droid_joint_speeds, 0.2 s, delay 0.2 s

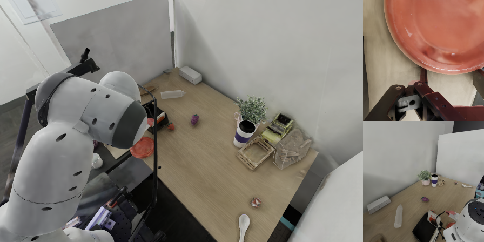R joints 3 42 31 -124 -45 154 -28, 408 338 9, -3 1 -100, -99 -10 3, 61. Camera 212 -241 868, 45 43 -78, 70 -72 0

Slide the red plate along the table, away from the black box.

[-0.26, -0.11, -0.06, -0.21, -0.06, 0.14, -0.27, 0.32]
